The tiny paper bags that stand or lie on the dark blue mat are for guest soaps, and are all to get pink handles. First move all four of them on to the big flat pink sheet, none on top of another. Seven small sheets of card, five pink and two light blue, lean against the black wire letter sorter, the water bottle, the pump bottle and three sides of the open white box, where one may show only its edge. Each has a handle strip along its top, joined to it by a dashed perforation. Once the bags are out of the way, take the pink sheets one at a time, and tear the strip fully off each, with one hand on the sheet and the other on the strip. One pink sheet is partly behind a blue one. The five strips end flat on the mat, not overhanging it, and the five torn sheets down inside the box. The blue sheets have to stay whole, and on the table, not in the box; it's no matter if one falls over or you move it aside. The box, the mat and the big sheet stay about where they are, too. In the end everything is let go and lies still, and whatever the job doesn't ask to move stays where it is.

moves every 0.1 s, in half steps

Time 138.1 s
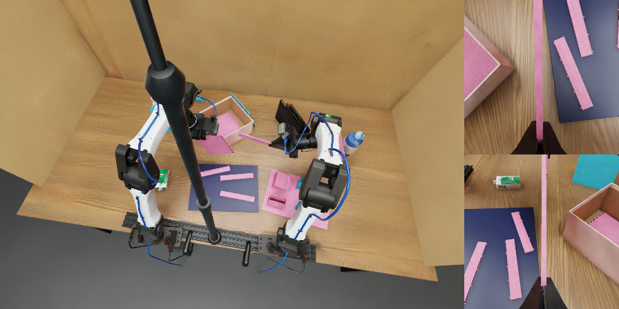C562 R537694366413548513512497599003 L475698378538592494482501402004

L494482513509502504496
L498484513509502502496
L500486510506502501496
L500484510506502499496
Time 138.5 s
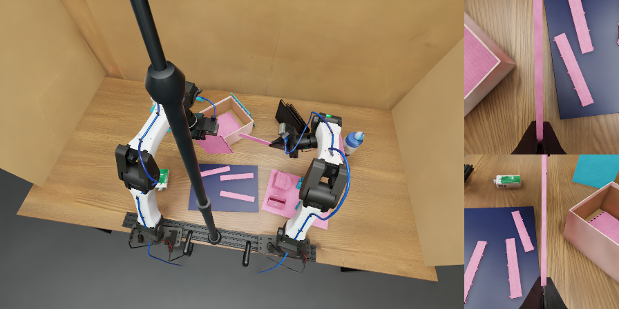C562 R537694366413549512512497599003 L475697378537593495482502402004

L500484510506502499496
L500488508
L497494505
L496498503
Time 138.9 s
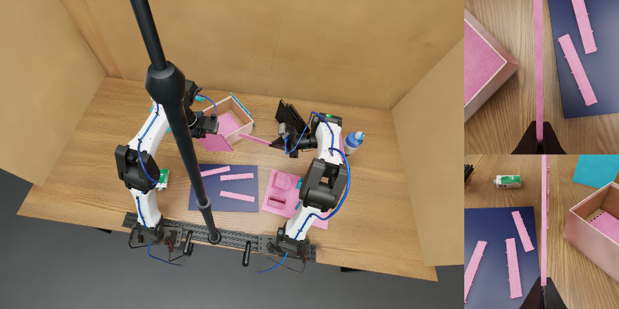C562 R537694366413549512512497599003 L475696379537593497481504402004

hold
hold
hold
hold
R486512493500498498498 L504480507507486507496
